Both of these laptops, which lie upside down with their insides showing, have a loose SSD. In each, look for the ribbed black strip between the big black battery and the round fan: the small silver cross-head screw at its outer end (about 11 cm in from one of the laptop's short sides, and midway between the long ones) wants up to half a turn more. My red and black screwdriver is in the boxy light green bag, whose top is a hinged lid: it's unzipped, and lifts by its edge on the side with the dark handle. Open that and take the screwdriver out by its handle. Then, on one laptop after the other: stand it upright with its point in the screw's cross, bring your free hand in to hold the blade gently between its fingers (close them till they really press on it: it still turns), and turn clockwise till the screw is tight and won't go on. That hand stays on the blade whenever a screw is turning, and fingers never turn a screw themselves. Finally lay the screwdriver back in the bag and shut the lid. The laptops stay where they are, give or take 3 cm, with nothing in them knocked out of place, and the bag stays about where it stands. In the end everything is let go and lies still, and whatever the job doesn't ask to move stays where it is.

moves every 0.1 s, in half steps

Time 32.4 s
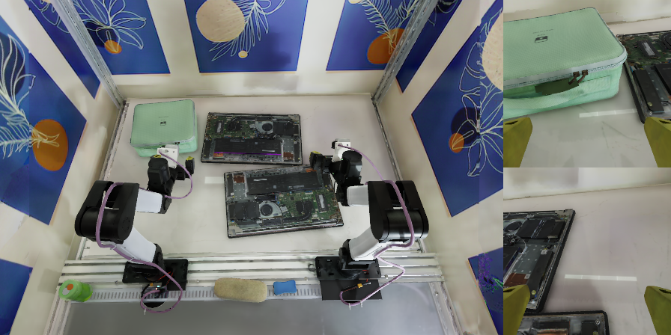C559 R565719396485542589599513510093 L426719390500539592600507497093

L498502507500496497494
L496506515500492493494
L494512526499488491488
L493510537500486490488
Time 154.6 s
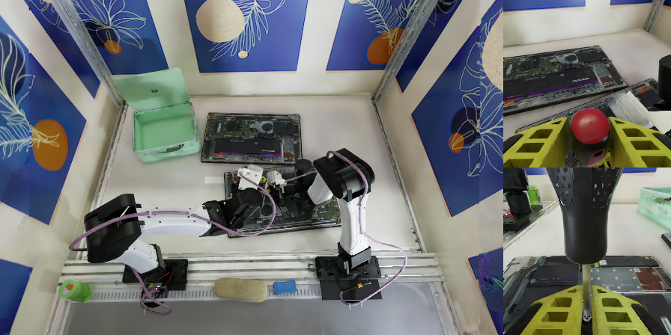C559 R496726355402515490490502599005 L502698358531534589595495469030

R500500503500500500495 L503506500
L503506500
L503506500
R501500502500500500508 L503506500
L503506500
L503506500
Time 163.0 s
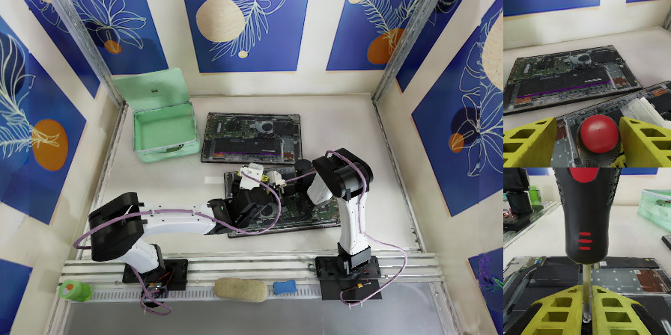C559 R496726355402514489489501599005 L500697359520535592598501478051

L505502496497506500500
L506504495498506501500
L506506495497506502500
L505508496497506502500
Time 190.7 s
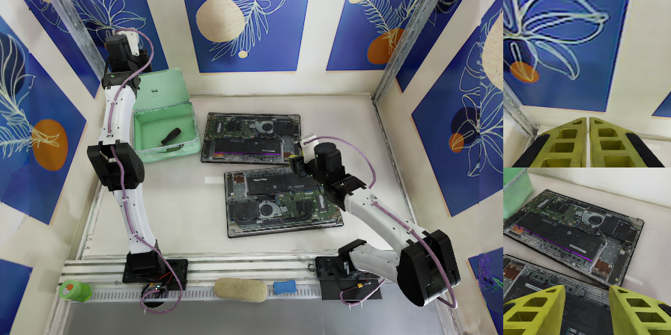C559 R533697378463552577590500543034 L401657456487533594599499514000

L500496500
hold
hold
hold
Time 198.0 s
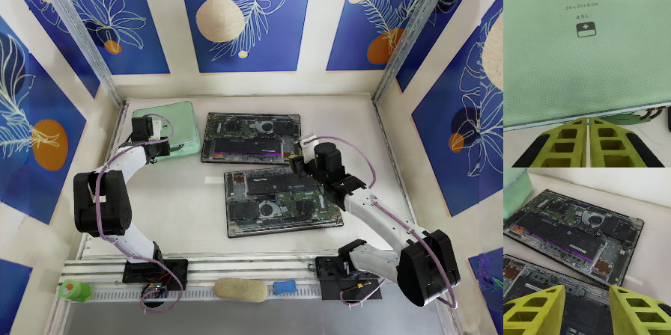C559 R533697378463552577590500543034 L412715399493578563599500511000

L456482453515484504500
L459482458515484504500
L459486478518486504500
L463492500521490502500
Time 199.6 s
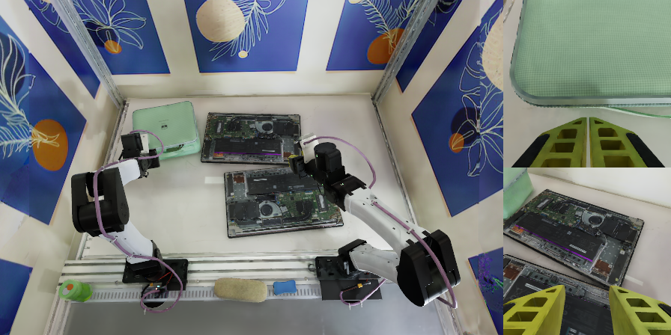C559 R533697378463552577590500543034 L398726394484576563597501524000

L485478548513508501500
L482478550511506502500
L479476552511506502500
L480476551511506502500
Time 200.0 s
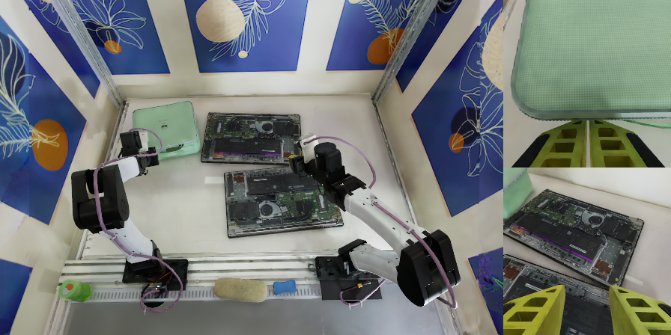C559 R533697378463552577590500543034 L397726396484575564597501524000

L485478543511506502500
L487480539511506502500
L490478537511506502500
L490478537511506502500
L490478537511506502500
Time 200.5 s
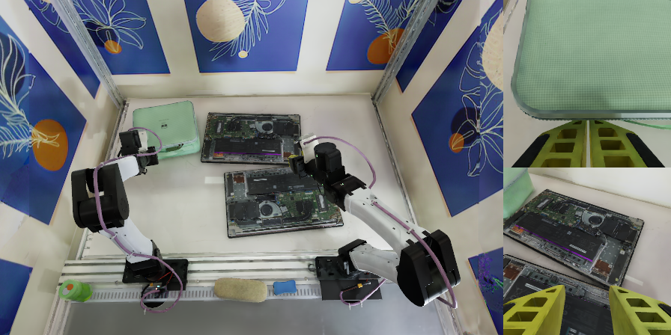C559 R533697378463552577590500543034 L396726397484575564597501523000

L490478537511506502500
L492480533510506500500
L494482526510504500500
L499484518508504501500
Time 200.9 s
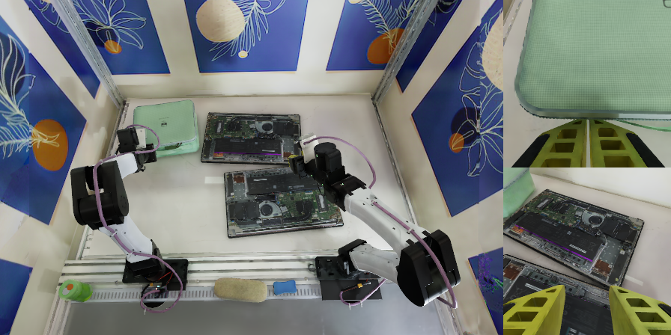C559 R533697378463552577590500543034 L395725400485574565598500522000

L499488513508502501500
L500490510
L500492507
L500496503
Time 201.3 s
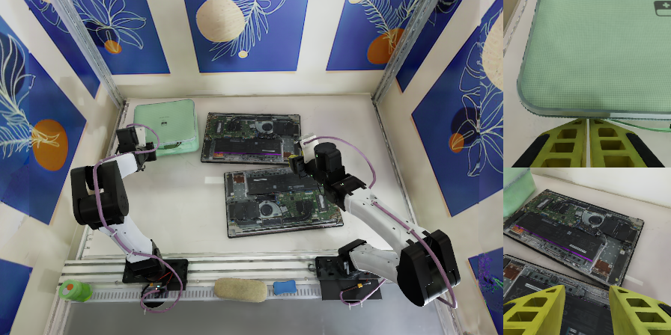C559 R533697378463552577590500543034 L395723401486572568598500521000

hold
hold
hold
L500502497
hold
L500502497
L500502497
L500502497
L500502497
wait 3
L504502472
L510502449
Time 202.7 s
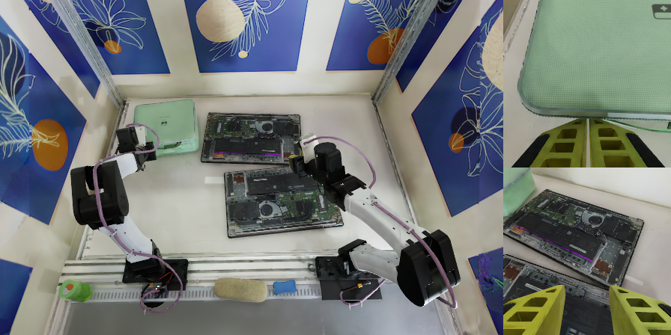C559 R533697378463552577590500543034 L395723401486571568598500521000

L523488429506500501540
L531472423514502502540
L532462439518502504540
L542450439528504504540
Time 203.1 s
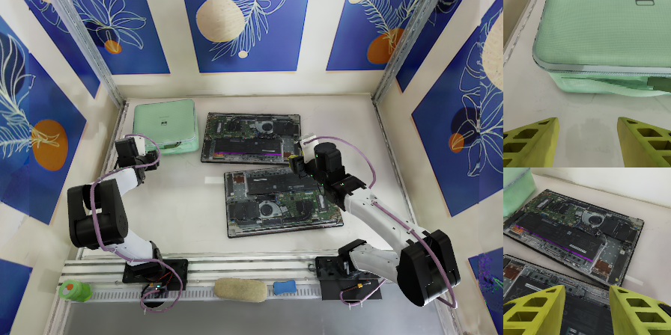C559 R533697378463552577590500543034 L398719391485566573598500520057

L556444434534506505540
L544460445525504504526
L522474472514500502511
L501494492506496501500
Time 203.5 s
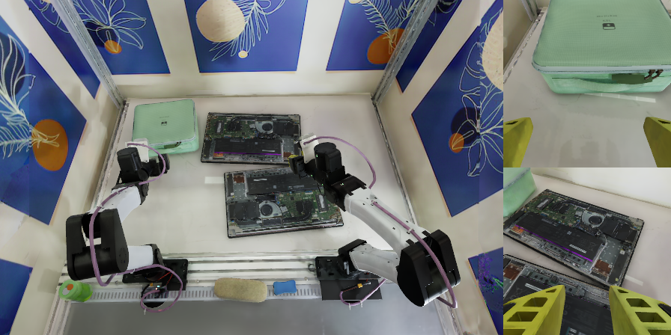C559 R533697378463552577590500543034 L405711385487555582599499516092

L499512488
L501514487
L499516486
L501516487
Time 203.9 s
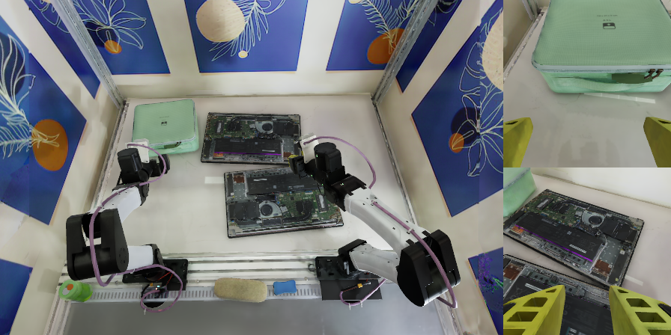C559 R533697378463552577590500543034 L405712384487555582599499516092

L500510490
L499502496
hold
L499496498
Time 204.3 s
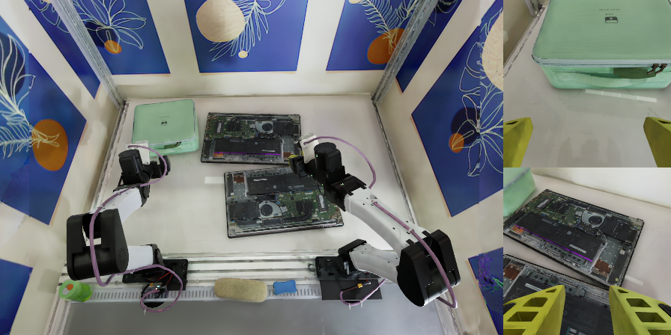C559 R533697378463552577590500543034 L405713383486556582598499518092

hold
hold
hold
L500504497
L500504497
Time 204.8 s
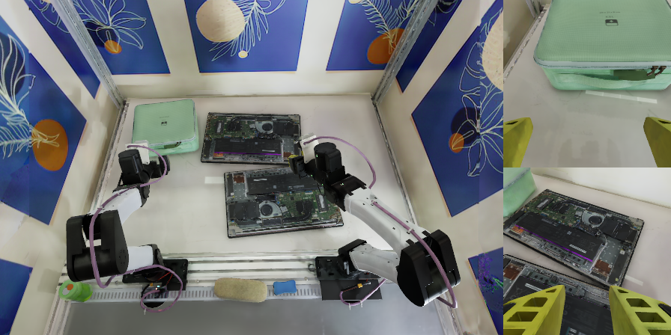C559 R533697378463552577590500543034 L405712383486556582598500518092

hold
hold
hold
hold
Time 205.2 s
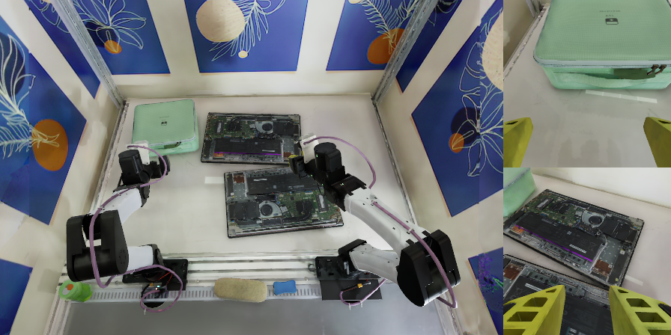C559 R533697378463552577590500543034 L405713383486556582598500518092

hold
hold
hold
hold
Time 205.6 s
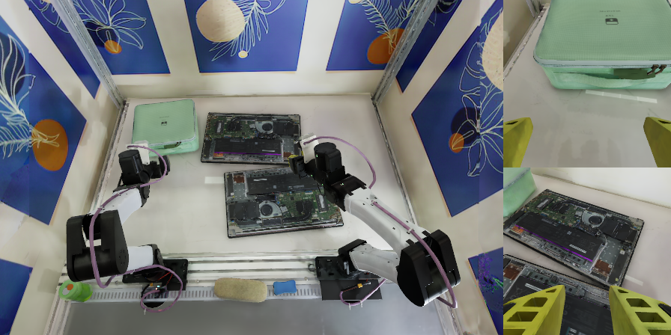C559 R533697378463552577590500543034 L405713383486556582598500518092

hold
hold
hold
hold
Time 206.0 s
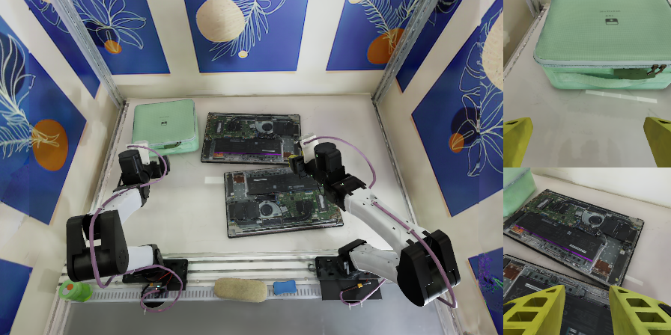C559 R533697378463552577590500543034 L405713383486556582598500518092

done
